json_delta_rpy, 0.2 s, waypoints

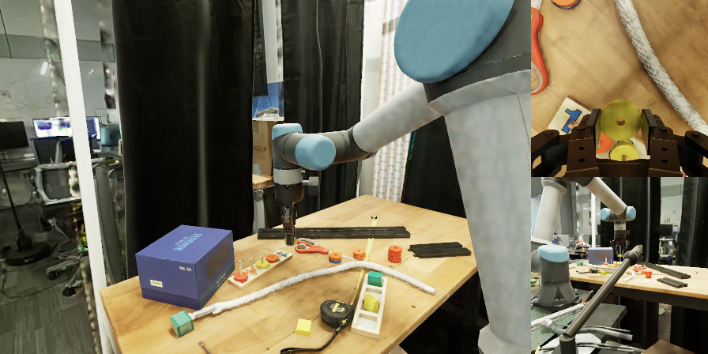R 588 -73 107, -1 0 -100, -58 82 1, 33. Camera 79 500 466, 70 -67 -24, -70 -71 -5

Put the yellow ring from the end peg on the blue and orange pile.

{"arm": {"position": {"x": -43.1, "y": -84.5, "z": -12.7}, "rotation": {"roll": -0.1, "pitch": -0.4, "yaw": 0.0}, "grip": 0.18}}
